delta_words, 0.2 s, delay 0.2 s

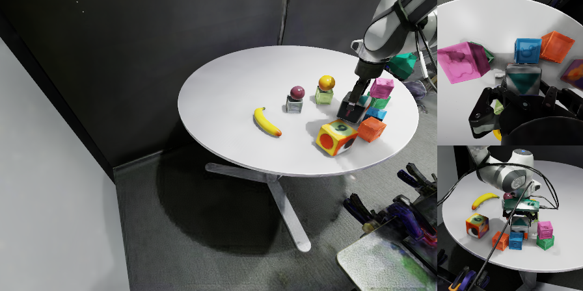R 451 477 643, 0 100 -1, -64 -1 -77, 88. Camera 533, -6 71 70, 100 8 0

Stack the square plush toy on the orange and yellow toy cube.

R right 1 away 1 tipaway 0 open 1
